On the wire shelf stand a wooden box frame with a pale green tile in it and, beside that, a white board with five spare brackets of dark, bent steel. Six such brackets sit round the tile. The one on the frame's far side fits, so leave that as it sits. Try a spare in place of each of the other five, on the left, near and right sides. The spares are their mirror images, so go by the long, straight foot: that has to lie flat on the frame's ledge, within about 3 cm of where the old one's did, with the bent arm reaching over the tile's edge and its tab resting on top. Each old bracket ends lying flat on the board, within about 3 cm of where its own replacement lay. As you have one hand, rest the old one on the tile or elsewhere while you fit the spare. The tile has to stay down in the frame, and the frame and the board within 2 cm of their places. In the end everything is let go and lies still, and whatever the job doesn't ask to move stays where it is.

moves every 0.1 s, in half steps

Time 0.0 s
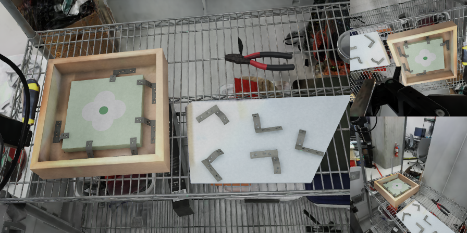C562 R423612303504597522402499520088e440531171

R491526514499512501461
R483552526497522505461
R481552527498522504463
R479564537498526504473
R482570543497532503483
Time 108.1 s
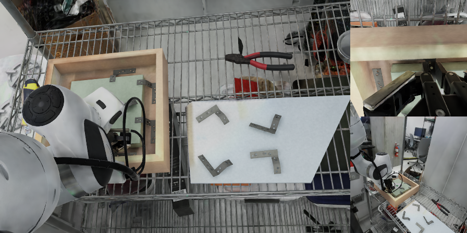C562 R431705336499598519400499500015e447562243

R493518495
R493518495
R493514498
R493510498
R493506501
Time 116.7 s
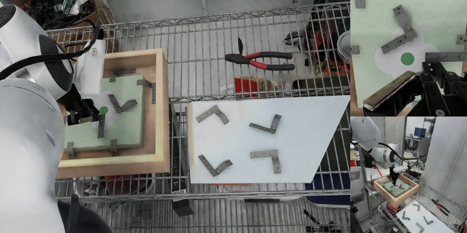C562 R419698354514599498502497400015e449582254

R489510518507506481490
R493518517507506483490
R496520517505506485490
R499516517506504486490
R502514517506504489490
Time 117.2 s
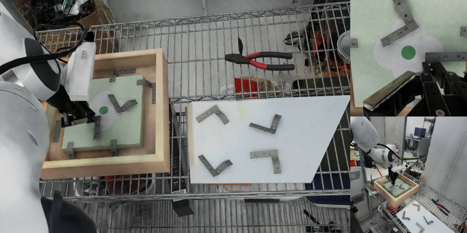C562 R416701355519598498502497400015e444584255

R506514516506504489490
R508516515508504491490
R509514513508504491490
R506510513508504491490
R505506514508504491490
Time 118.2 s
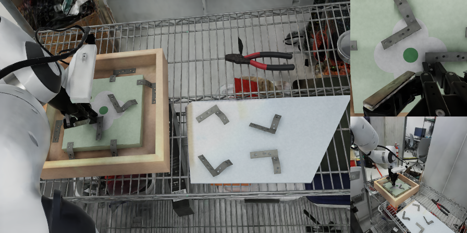C562 R417704356521598498500498400015e443587256

R502500509504502496490
R500500506
R501500504
hold
hold
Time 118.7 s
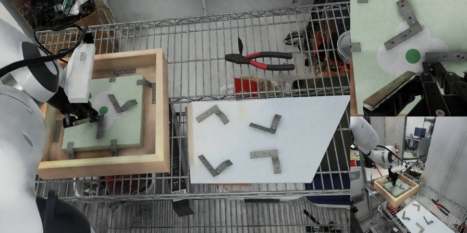C562 R417704356523597500500500400015e442587256

hold
hold
hold
hold
hold
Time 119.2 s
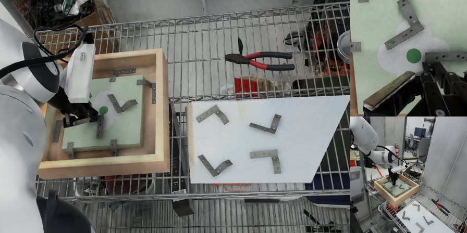C562 R417704357523597500500500400015e442587256

R499500499500500500525
R499500499500500500525
R499488499500500500525
R499476499500500500516
R501458499500502500508
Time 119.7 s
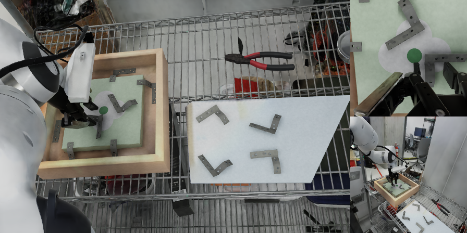C562 R417703357523597500500500400040e442587256

R500442497500506500500
R506446495503520503510
R510454491504534504510
R514472485504546504508
R517484483505552506500
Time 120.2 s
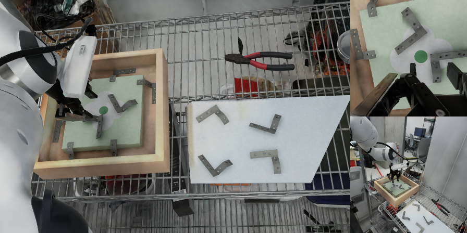C562 R418697360521598502484506401050e443584255

R517490483505554506500
R515492484507556505500
R515490487508556506500
R515490487508558506500
R515490487508558506500
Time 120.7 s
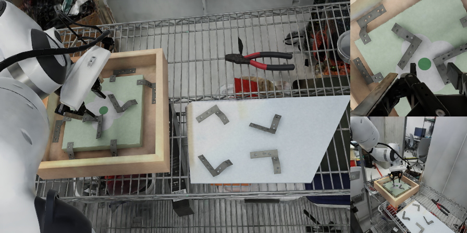C562 R421698361519598501451510413049e444584255

R515490487508558506500
R514490485508558506500
R514488485507558505500
R514488485505556506500
R514488485505556506500
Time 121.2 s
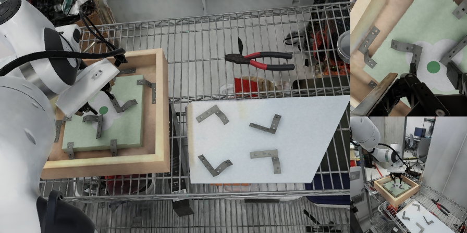C562 R425698362515599501424513437049e444584255

R512490487505558506500
R511490485505558503500
R511490485505558503500
R509490486504558504500
R511490485504558504500
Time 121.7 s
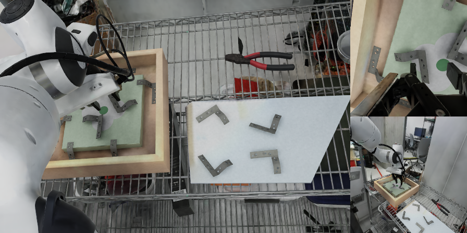C562 R428699363512599501406512469049e445584255

R512490487504558504500
R512490487504558504500
R509490486504558504500
R509490486502556506500
R508490488502556506500
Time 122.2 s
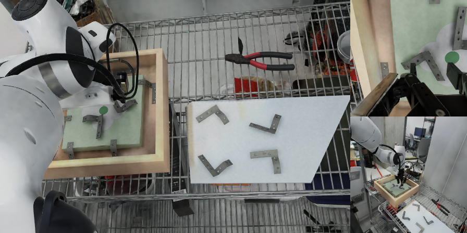C562 R431699364509600501401509504049e445584255

R511490488502558506500
R509490489502558506500
R509490489501558504500
R508490491501558504500
R508490491500558506500
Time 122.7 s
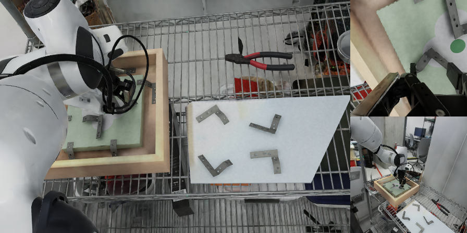C562 R435699365507600501408506539049e445584255

R506490492501558507500
R507490493501558507500
R507490496500558506500
R507490496500558506500
R504490496500558506500
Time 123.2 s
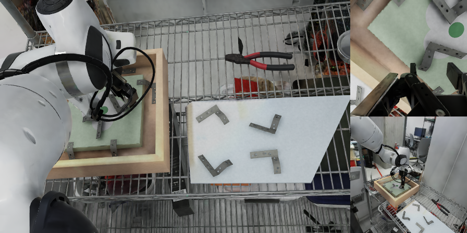C562 R438699366504600502428502569049e445584255

R504496496500556506500
R503500497498554507500
R499510496497540505500
R495518497497526503500
R490524495497514503500
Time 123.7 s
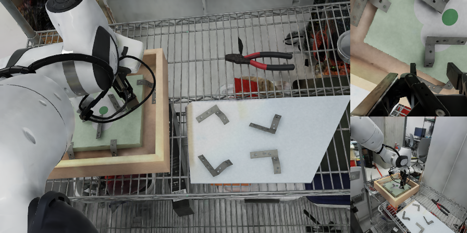C562 R440700366502600501448500586049e445584255

R489526497497510503500
R487520498497506503500
R489518499
R490516501
R489518499
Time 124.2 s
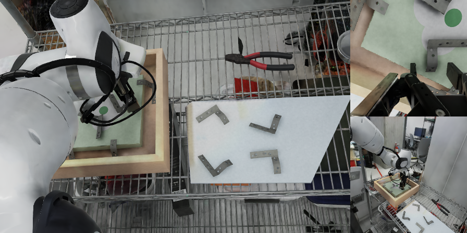C562 R440704365502600501450500587049e444586256

R489516499
R489512499
R489508499
R489504499
R489502499
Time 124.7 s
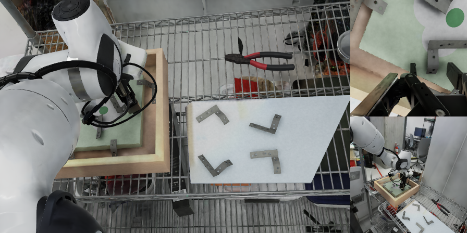C562 R440705366502600501450500587049e444588256

R489502499
R490502498
R493502498
R497502497
hold
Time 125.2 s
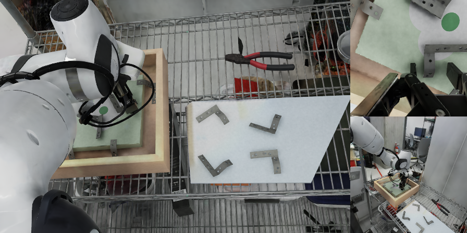C562 R439706366501600501451500587049e443588257

R502498496
R502498496
R502498496
R502498496
hold
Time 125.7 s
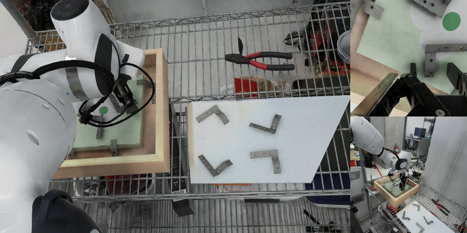C562 R439706366501600500451500587049e443588257

hold
hold
hold
R500498500500500500460
R500500500500500500460
R500500500500500500460
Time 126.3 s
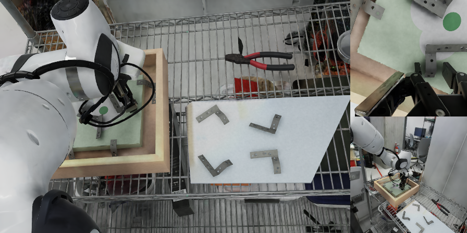C562 R439706366501600500451501587033e443588257

R500500500500500500463
R500488500500500500472
R500476500500500500481
R500460497500500500485
R500446497500500500485
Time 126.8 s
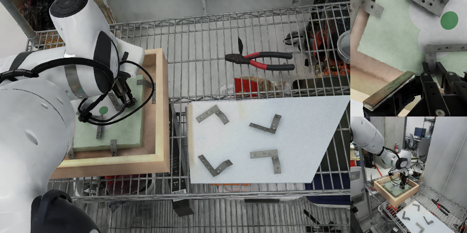C562 R439704366501600500451500587015e443588257

R500454494500500500485
R499466493
R499482490
R499492487
R499496487
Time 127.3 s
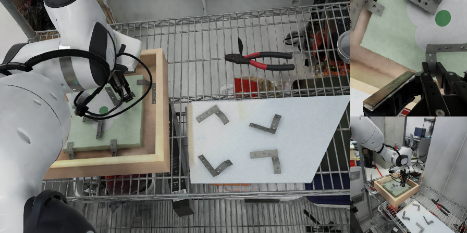C562 R439699367501600501451500587015e443586256

R499496487
R499494487
R499494490
R499494493
R499496496
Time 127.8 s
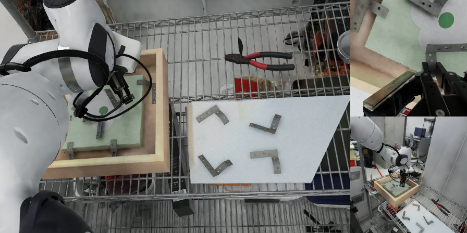C562 R439699365501600500451501587015e443584255

hold
hold
R498502504
R498502507
R498502507
R498502507
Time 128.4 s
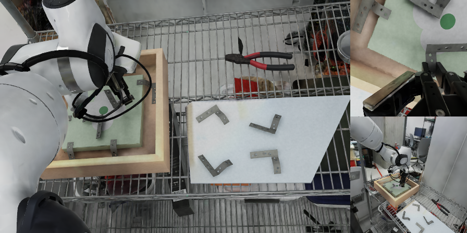C562 R439698365501600499451501587015e443583255

R500502506
R500502506
R500504503
R500504503
R500504503
R500504503
R500504503
R500504503
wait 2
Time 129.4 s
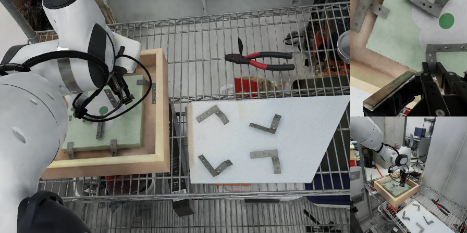C562 R439699365501600500451501587015e444583255

hold
hold
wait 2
R526484496500498500490
R550470490500494500490
R563462484500492500490
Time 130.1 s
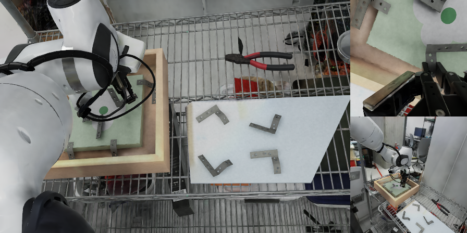C562 R442698366501600501452500587015e445583255

R579460475500488500490
R586464464499486501490
R589470456499484501490
R562478458497486500490
R561482457497486500490
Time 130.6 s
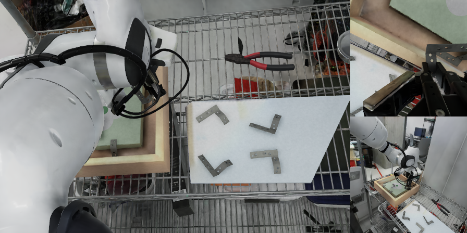C562 R459694364501600501448500585015e452579253

R562486455497484500490
R575488455499482501490
R562488458499486501490
R568490459499486501490
R569490457500484500490
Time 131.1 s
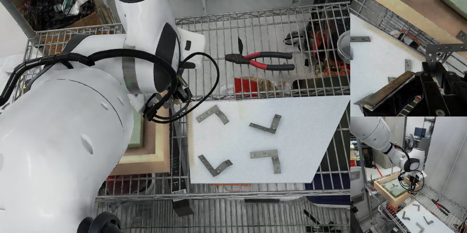C562 R472694360500600501443500582015e458577251

R576492456499484499490
R558492459497486500490
R560496460497486500490
R566500460500484500490
R576504459500484500490
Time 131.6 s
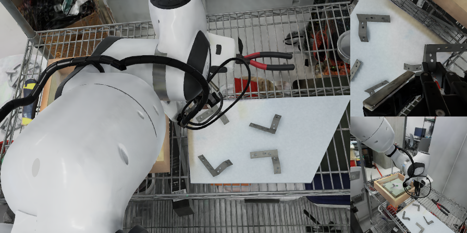C562 R486696356501600501438500578015e463576250

R559502464500486500490
R562504464497486500490
R564506464497484500490
R573510465499482501490
R558510469500486500490
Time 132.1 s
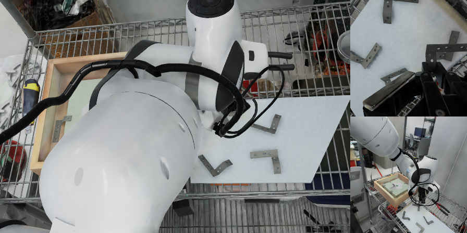C562 R500697351500600501433500575015e469576248

R564514470500486500490
R567518473500486500490
R575520470500484500490
R561516478500486500490
R565516480500486500490
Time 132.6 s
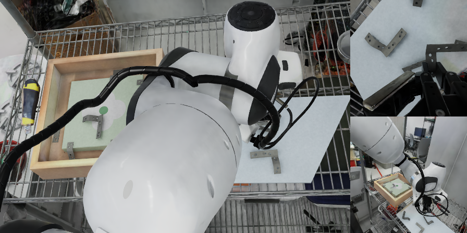C562 R513700346500600501430500571015e475578246

R570516483500484500490
R580518482500482500490
R564516488500486500490
R569518487500486500490
R572520487499484499490
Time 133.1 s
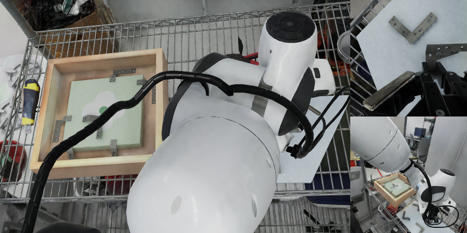C562 R526703342500600501426499567015e481581245

R582520484497482500490
R564516488497486500490
R569518484497486500490
R568518483496484501490
R568516480496484501490
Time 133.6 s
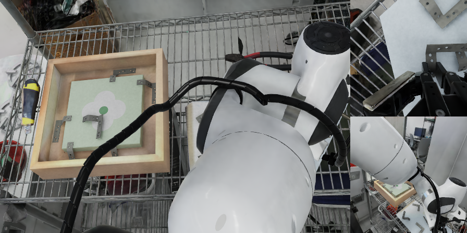C562 R540707339500600502422499563015e487587244

R561514481496486501490
R549520486496488501490
R533522489496488501490
R523524493494490502490
R516522494493490501490
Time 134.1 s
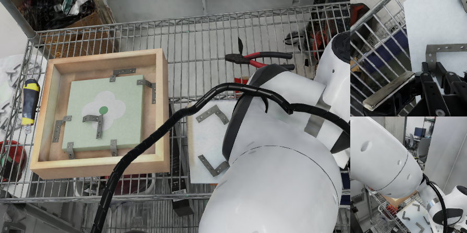C562 R548711337500600503420498560015e491592243

R514518495494490500490
R510516496494492500490
R506516495494492500490
R505516493494492500490
R505516493494492500490
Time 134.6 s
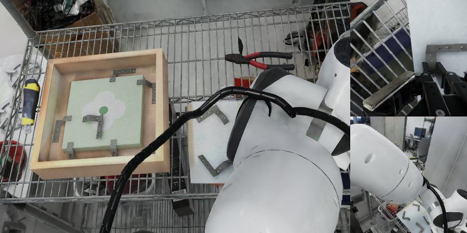C562 R549714337500600502420498559015e491596244

R505512493494494500490
R505506493494494500490
R505502493494494500490
R502498493494494500490
R502496493494494500490
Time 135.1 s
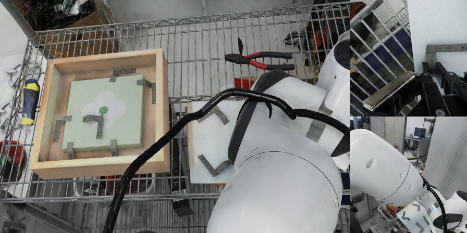C562 R549716337500600502419498559015e492598244

R500496492494494500490
R502498493494494500490
R503500495496494498490
R502500496
hold
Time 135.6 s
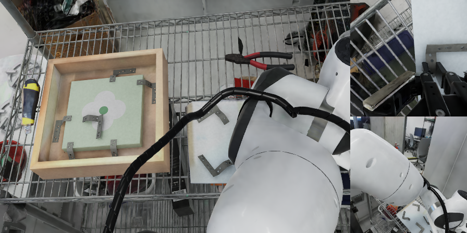C562 R550715336500600500418499557015e492598244

hold
hold
hold
hold
R500500500500500500525
R500498500500500500525
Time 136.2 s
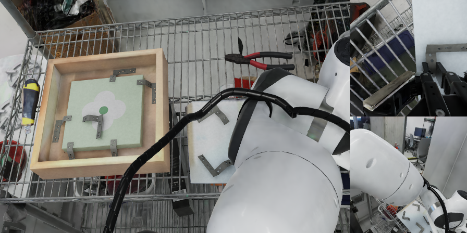C562 R550716336500600500418500557019e492598244

R500488500500500500524
R500478500500500500516
R497460500500500500507
R493446501500498500500
R471446507503486503510
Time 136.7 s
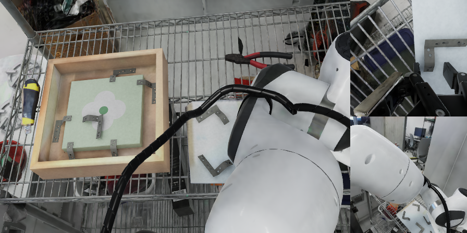C562 R550712338500600501417500556040e491596244

R448456511504474504510
R424472514508462506508
R411484515508454506500
R408490517511450503500
R409492522515450502500
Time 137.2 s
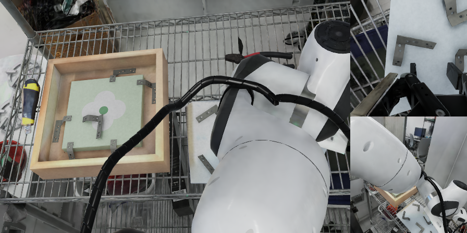C562 R537709343496600504406495533049e489592244

R412492522517450501500
R414490520517450501500
R412488519517450501500
R415486519517450501500
R415486519518450500500
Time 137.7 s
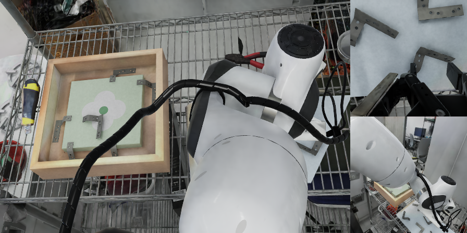C562 R521710350493599511400493500049e488589244

R417486521520450498500
R417488521520450498500
R417486521520450498500
R418486522521450497500
R421486522520452496500
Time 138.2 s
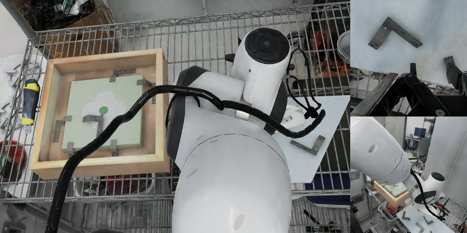C562 R505710356489598518406495468049e487588244

R444488515517466495500
R451492511516470497500
R458494510516474497500
R460496512514476498500
R471506510513482499500
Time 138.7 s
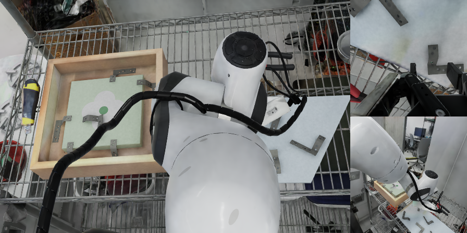C562 R495710359487597521414499450049e486588245

R481512506510490499500
R491518505508494500500
R494518505508498500500
R495512507508498500500
R498510510508500500500
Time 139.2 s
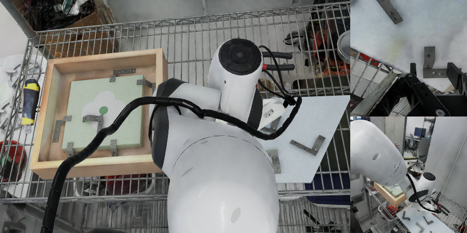C562 R493714359486597521416500446049e486590245

R500510508508500500500
R501512510508500500500
R501508510508502500500
R502504511508502500500
R505500512508502500500
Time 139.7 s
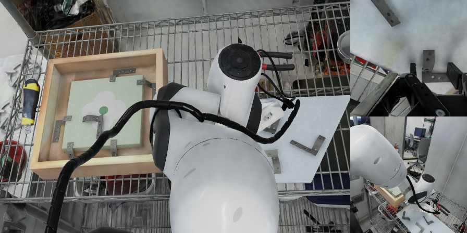C562 R493716358486597522416500446049e487591246

R505496512507502499500
R505496512507502499500
R505494512507502499500
R504496507
R503498503
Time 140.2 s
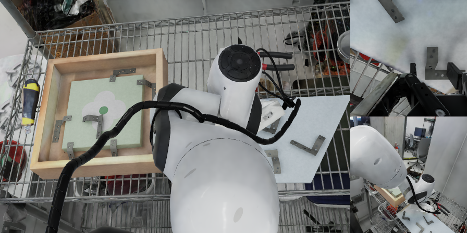C562 R493715360487596524416502446049e487591246

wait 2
R497500497
R496500498
R496500498
R496498498
hold
